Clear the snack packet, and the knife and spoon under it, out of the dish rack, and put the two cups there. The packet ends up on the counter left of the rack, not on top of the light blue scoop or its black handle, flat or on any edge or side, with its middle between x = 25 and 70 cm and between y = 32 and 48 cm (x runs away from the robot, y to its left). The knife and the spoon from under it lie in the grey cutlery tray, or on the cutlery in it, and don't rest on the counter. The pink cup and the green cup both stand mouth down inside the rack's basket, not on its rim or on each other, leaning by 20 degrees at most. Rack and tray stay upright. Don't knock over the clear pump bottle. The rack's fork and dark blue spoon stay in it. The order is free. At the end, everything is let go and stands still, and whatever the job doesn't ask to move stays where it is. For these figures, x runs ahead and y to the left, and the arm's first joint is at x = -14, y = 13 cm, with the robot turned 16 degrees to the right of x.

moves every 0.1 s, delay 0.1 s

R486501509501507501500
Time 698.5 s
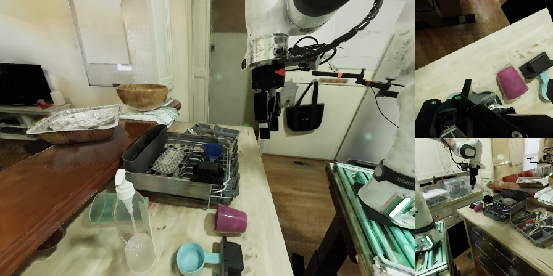C526 R540549345515595474444486418085e643444349

R472502519503515502500
R457504528504522503500
R448505534505525503500
R443506537505526502500
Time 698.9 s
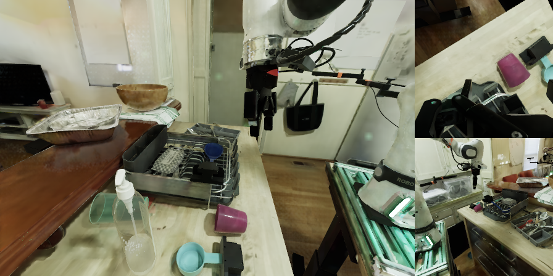C526 R536550348510596474436486424085e641444349

R441507538505527502500
R440509538505527502500
R440509538505527502500
R440511538505527502500
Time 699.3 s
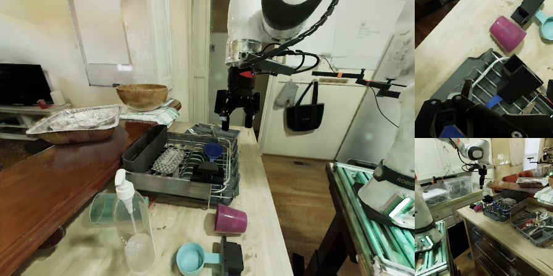C526 R519552360499598478417487445085e631446353

R440511538505527502500
R439513538505527502500
R439514539505527502500
R438515539506528502500
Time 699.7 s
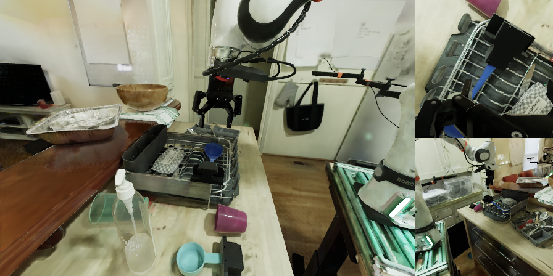C526 R504555370491598484406486468085e620449358

R438516539506528503500
R437517538506527503500
R437518537505527503500
R436518537505527503500
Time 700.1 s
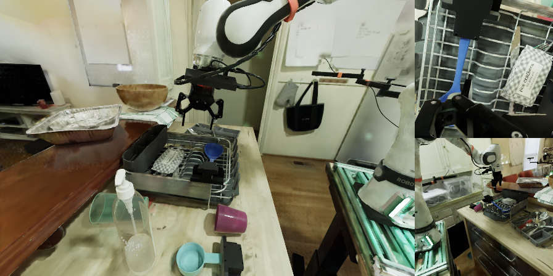C526 R489560381485599492401485494085e609455362

R436518538506527503500
R440516535506525503500
R444513532506523503500
R459508522504516502500
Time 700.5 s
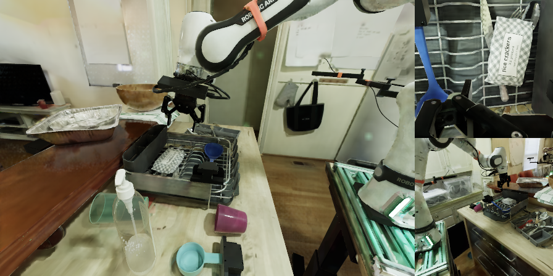C526 R474565391482598501403482519085e597463364

R472503514503509502500
R483500508502504501500
R490497506502503500500
R493496504
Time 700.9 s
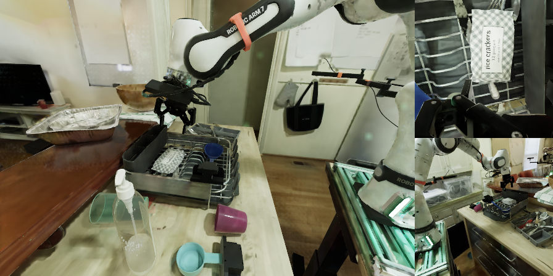C526 R467568394480598504406480527085e591469364

R495496504
R497498502
hold
hold
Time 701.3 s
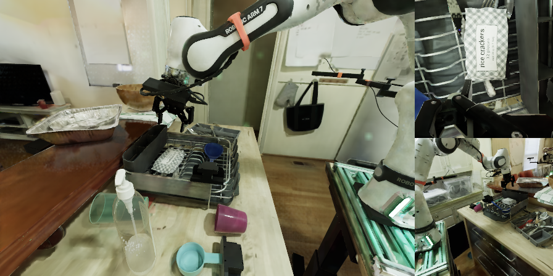C526 R465567395480598506407479529085e591469364

hold
hold
hold
hold
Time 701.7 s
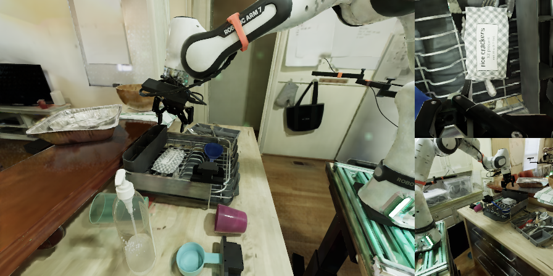C526 R465567395481598506406480529085e590470364

hold
R503514504
R505528508
R506541512
R505536511
R504538512
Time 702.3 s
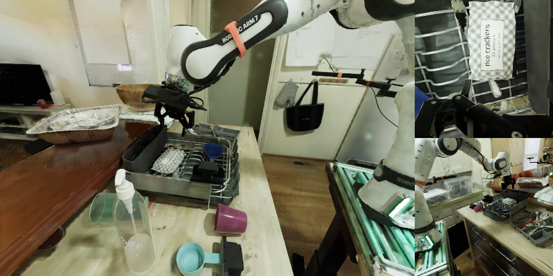C526 R467573397483598506406482530085e589472365

R505538513
R506541514
R504544513500499503500
R502542510499499503500
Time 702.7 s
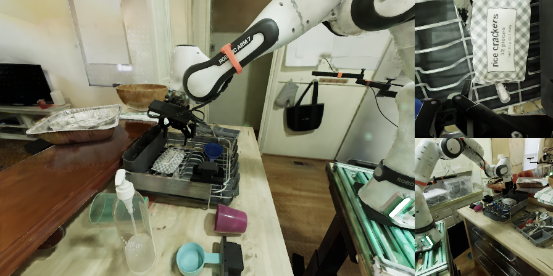C526 R468585401483598507407482531085e586476367

R500531506499498503500
R497525503499498503500
R495519502499498503500
R494516502499498503500
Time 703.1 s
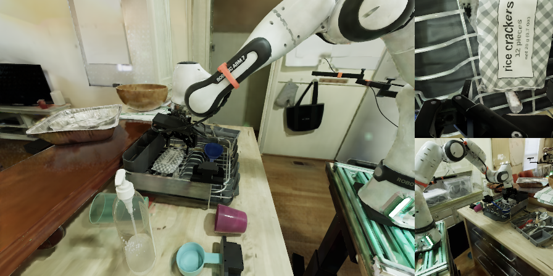C526 R469596403484598507407483531085e583481368

R493511502499498504500
R492510502499498504500
R492509502499498504500
R493510502499498503500
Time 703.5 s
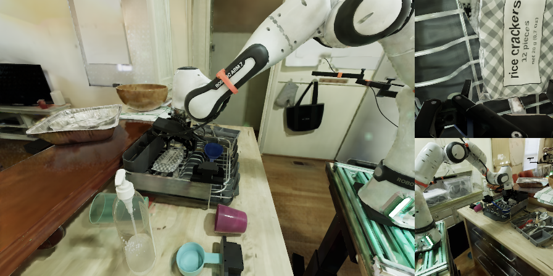C526 R469599403484598507407483531085e582483368

R493511502499498503500
R493512502499498503500
R493512502499498503500
R495511502499498503500
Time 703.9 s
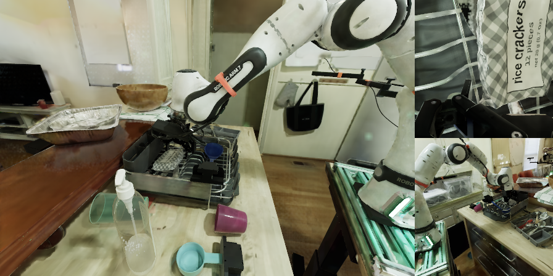C526 R468601403484598507407482531085e581484369

R496509501499498503500
R495505502499498503460
R495501502499498504460
R495500502499498504460
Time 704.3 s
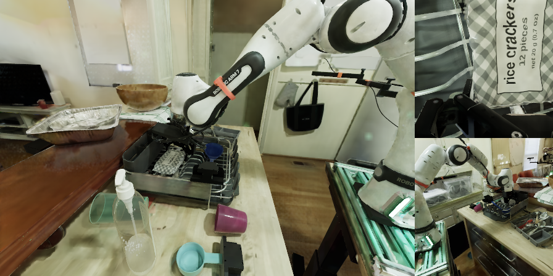C526 R468604403484598507406483531078e580486369

R496501502499498503460
R498502501499499503460
R499501500499499502460
hold
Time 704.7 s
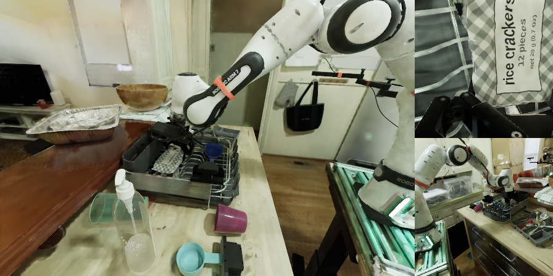C526 R466603404481598507407480530074e580486369

R502501498
R503501497
R503501497
R503501497
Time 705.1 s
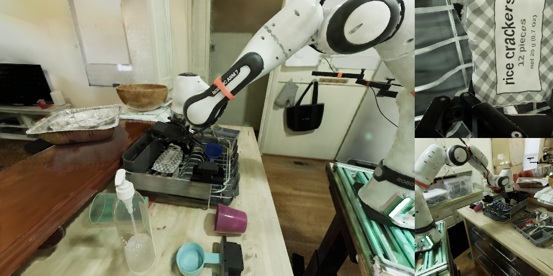C526 R466603404480598506407479529074e580486369

R503501497
R503501497
R503501497
R503501497
R503501497
R503501497
R503501497
R508481495
R513461492
R523443482498500501490
R531428473497499501490
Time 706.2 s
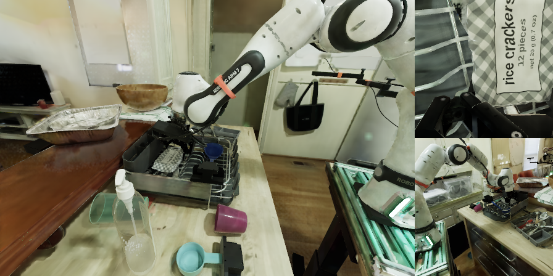C526 R466601404480598506407479529073e581483369

R542426459495499500490
R550430450494500498490
R557440442494500495490
R560448439495501494460
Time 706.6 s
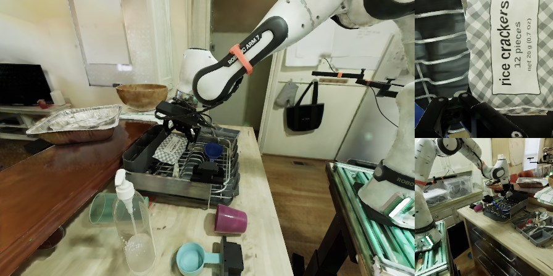C526 R473583394477597502407477529076e591469365

R561459436497501494460
R562467434499501495460
R563476434501501495490
R564480435503501496490
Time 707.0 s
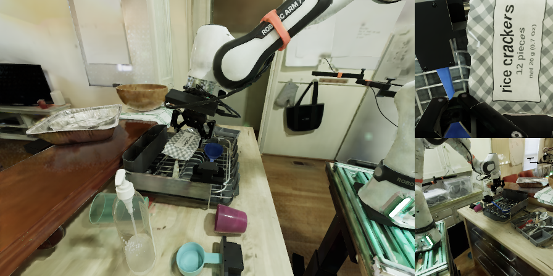C526 R484573378479598498406481528077e603458360

R563484437504500497460
R561486439505500498460
R558490440505500500460
R556494442506500501490
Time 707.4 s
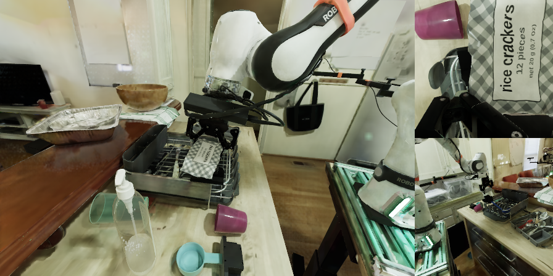C526 R502570354484599499404485525074e616450352

R554503444505500501490
R553510446504500500490
R550521450503500500490
R547528453502501499490
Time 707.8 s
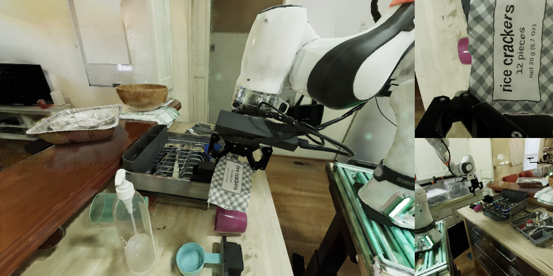C526 R517574335485599501403485521074e625447348

R543536457
R540541458501502499490
R536546460
R532552460
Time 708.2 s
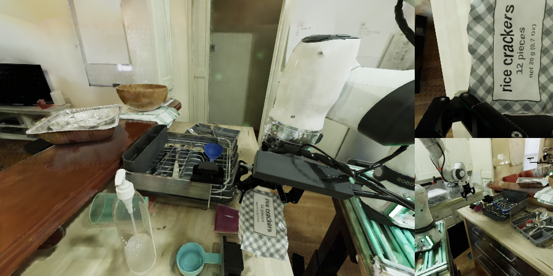C526 R531585321487599502403487520074e626447345

R524554464501502499490
R518555467
R507550476
R498546484500503500490
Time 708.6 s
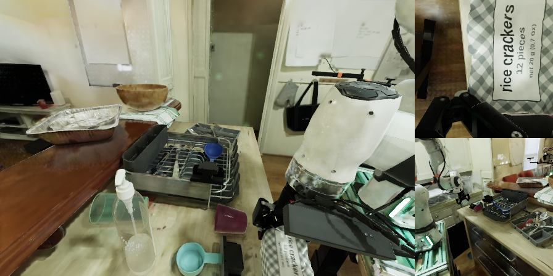C526 R542601310489599502402489519074e617451342

R490536492500503500490
R485527497501503501490
R483521498501503501490
R483517499501502502490
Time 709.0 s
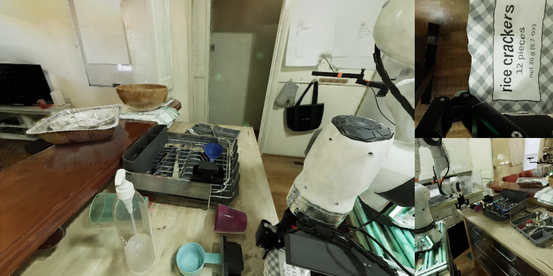C526 R544612307491600501402490520074e607456339

R484516499501502502490e486513483
R485516499502502502490e487513481
R487511499502502502490
R488506497
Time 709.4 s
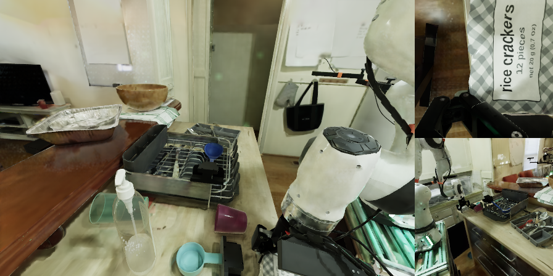C526 R542617307490600501403490521074e604459337

R488502498
R488500500
R489500500
R491501500
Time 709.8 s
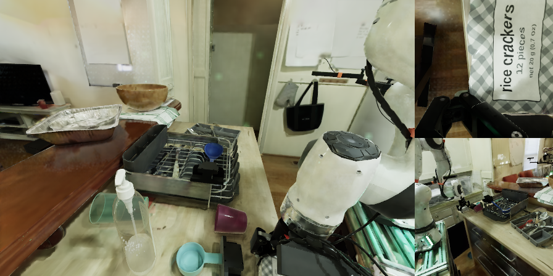C526 R541617307489599502403489520074e603460335

R495501499501501500514
R498501499501501500511
R500501500501501499511
R501501501501500499507
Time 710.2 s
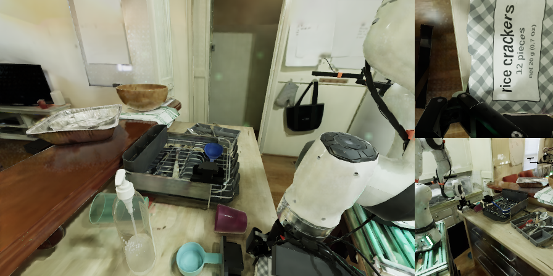C526 R539618306488599502403488522082e602460334

R501499502
R502498502
R501498502
R501498501
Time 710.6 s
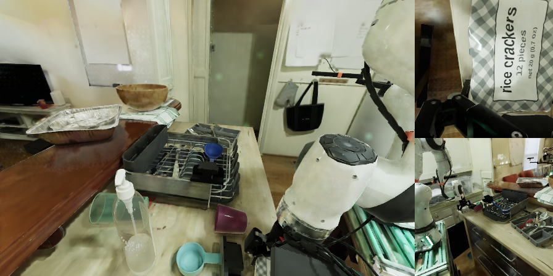C526 R539618306489599503403489522085e602461334

R501497501
R501497500
R501497500
R501497500
R501497500
R500497501
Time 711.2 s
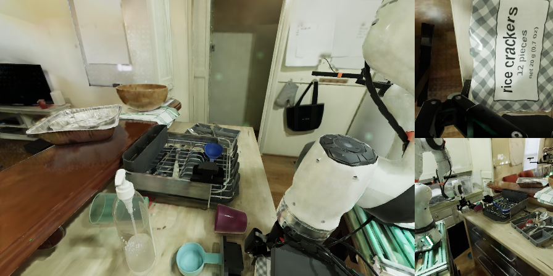C526 R539618306489599503403489522085e602461334

R501498501
R501499502
R502500501
R502500501
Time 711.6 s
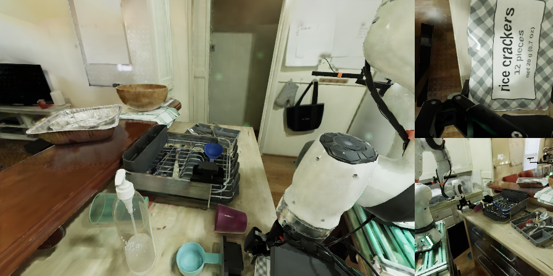C526 R539618307489599503403489522085e602460334

R502501501
R502501501
R502500501
hold
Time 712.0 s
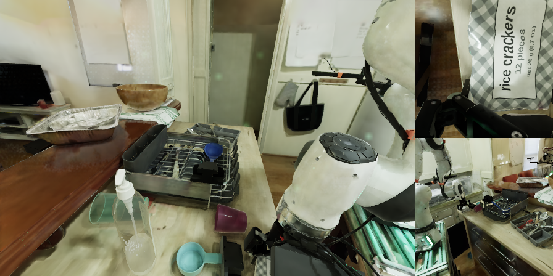C526 R539618307489599503403489522085e602460334

hold
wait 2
R502480499
R504461498
R501441505
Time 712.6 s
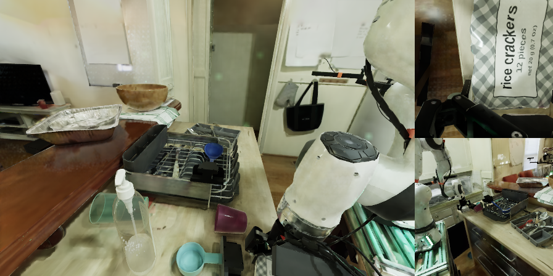C526 R539616307489599503403489521085e604459335

R499427512500499499500
R489427526500498498500
R482432537500497499500
R474442544500495499500
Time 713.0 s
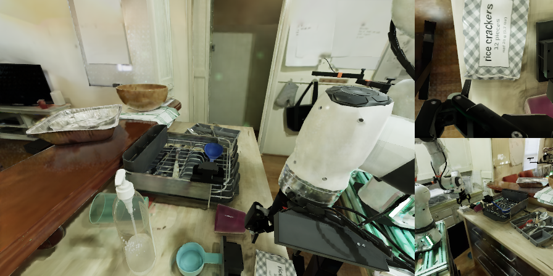C526 R537598310490599503403490520085e616451341

R468450547500495500500
R463457547500494500500
R457460546500494500500
R454466548499494500500
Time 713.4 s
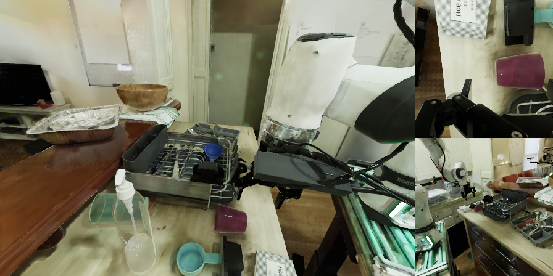C526 R528582325489599503402488514085e627447346

R452470549499495499500
R450478553498495498500
R449485555498496497500
R447494556498496496500
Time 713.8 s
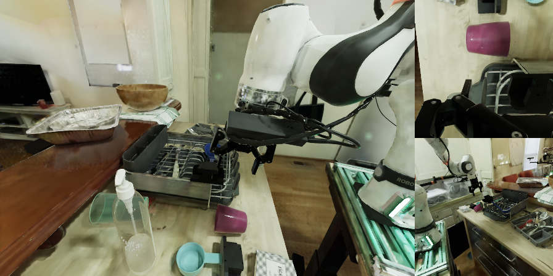C526 R517571342488599503401487508085e626447349

R444501557498496495500
R442508557498495495500
R439511557498495496500
R438516557498495497500
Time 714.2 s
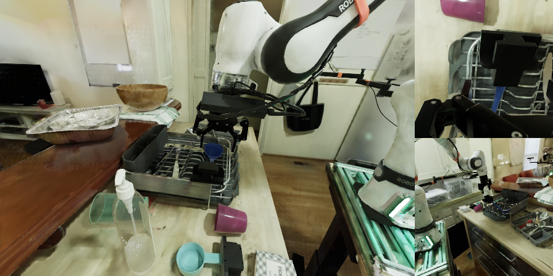C526 R505567361490599502401490503085e618450353

R437518557498494498500
R437522557498494497500
R437524557498494497500
R438526555498494497500
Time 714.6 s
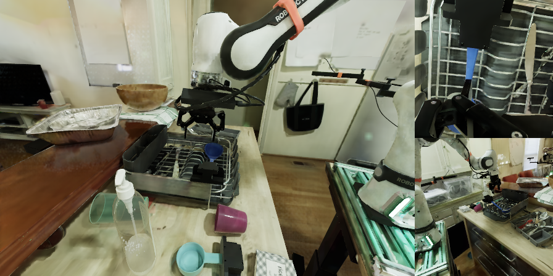C526 R492569379491600501400491498085e606457358

R440528553498495498500
R447527544498496498500
R454526536499496498500
R461522526499497498500
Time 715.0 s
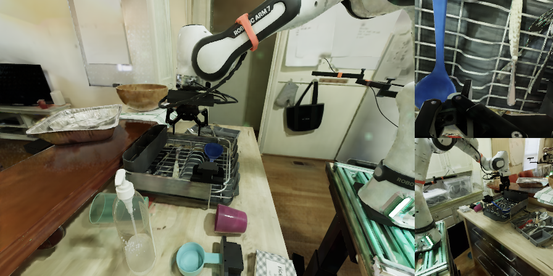C526 R479574395493600500401493493085e594467365

R465520520499497499500
R473516512
R480513506
R485511501
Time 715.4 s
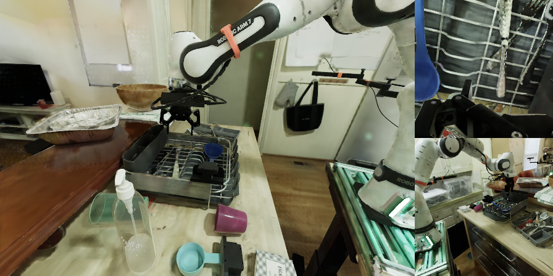C526 R473576401493600500401493490085e588474368

R488510498
R490510497
R491510497
R491510498
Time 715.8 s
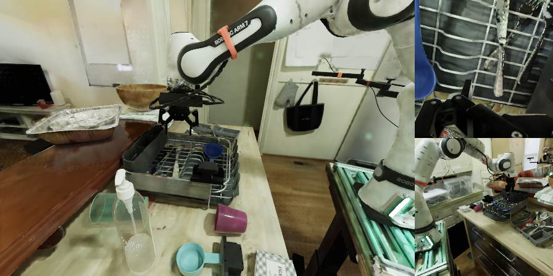C526 R472577402494600500401494490085e586476369

R493507499
R495503500
R498499501
R500497501
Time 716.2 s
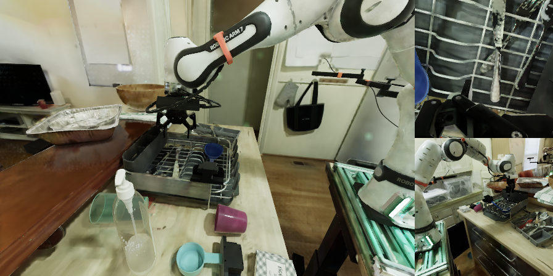C526 R469580401494600499401494490085e584479369

R502497501
R502498501
R503499500
R503499500
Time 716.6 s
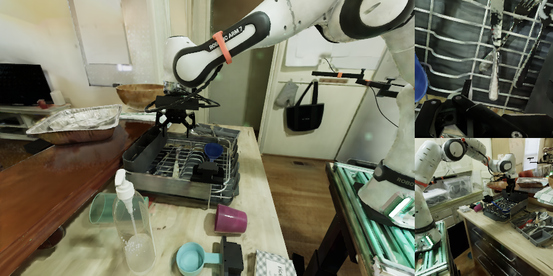C526 R469579401494600499401494490085e584479369

R503499499
R503499499
R503499499
R503499499
R503499499
R503499499
R503499499
R503499499
R502500499
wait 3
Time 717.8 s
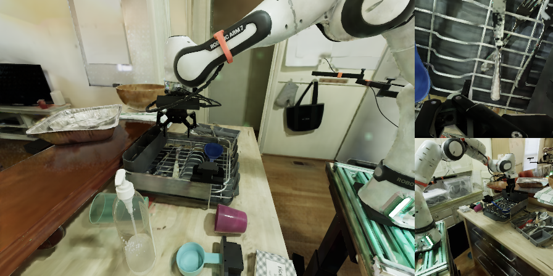C526 R470579401494600499401494490085e584478369

hold
hold
R499503498504500500460
R500506496508501499460
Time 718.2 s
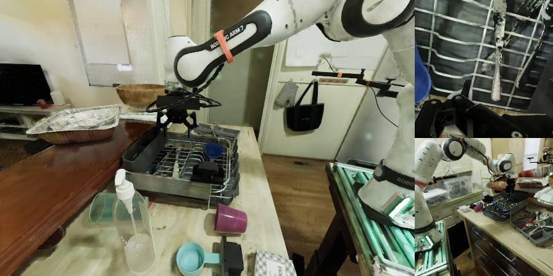C526 R470579401494600499401494490084e584478368

R500509494512501499460
R500511493515501499460
R499512493515502499464
R500512494515502500474
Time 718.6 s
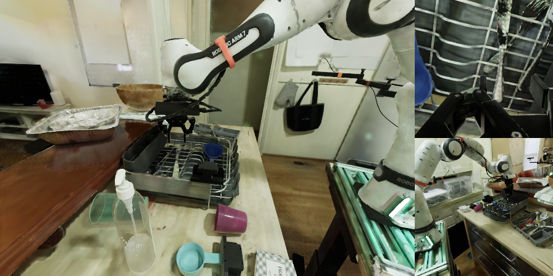C526 R471582398497600508401498488048e584478365

R499512497515502500484
R499513500514502500494
R497518503512502501500
R494523506510502502500
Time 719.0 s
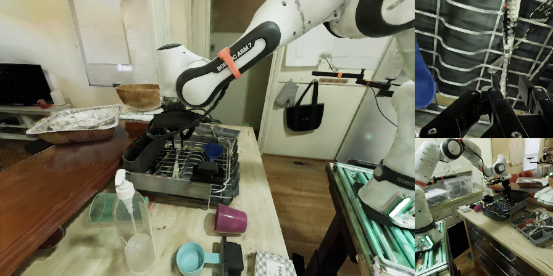C526 R472585396499598520401502489026e583478360

R491530510507501502500
R489536514505501502500
R487540515504501502500
R485541516503501502500
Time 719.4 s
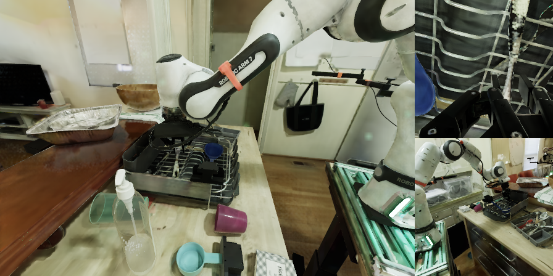C526 R473592397500597525401503489027e581480358

R484530513503501503500
R483519510503501503500
R483510508503501503500
R484504506502501503500
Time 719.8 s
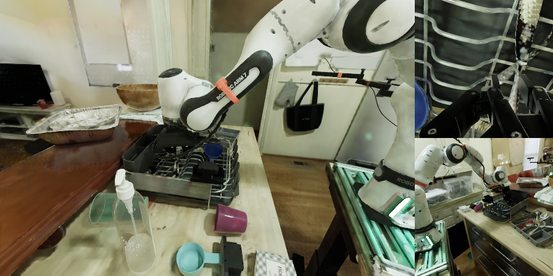C526 R473599399500597525401503489027e579485359

R485503505502501503500
R486504505502501503500
R488506504
R491506502
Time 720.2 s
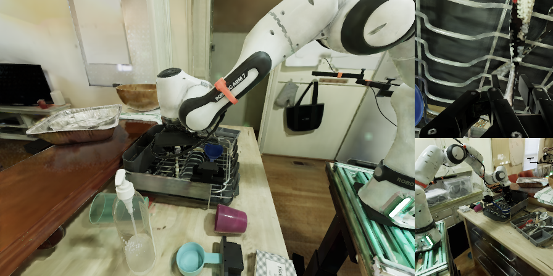C526 R471599400499596527401502490027e578486359

R494505500
R497502500
hold
R501497499
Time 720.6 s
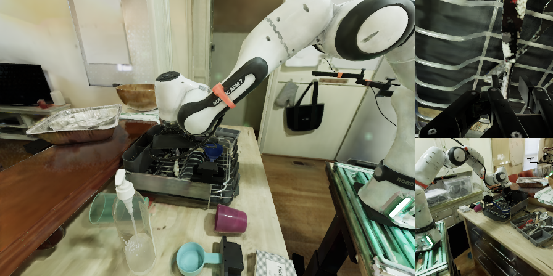C526 R469601401498596527400500490027e577488360

R501497499
R502498498
R503499499
R503499499
R503499499
R503499499
R503499499
R503499499
R503499499
R503499499
R503499499
R503499499
R503499499
R502502500
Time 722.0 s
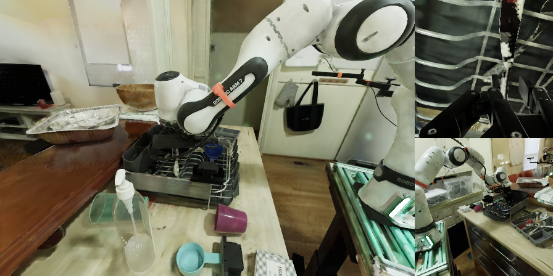C526 R469601400498596527400500490027e577488360

R502505501
R501505502
R500507503
R499509503
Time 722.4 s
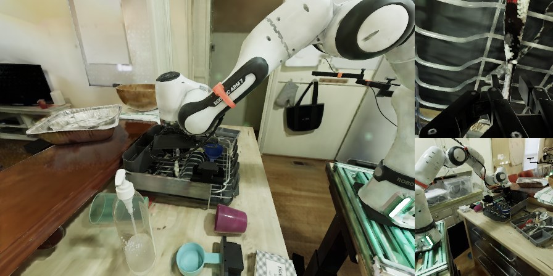C526 R470601400498596527400501490027e577488360

R498508504
R497507504
R495506504
R495505504
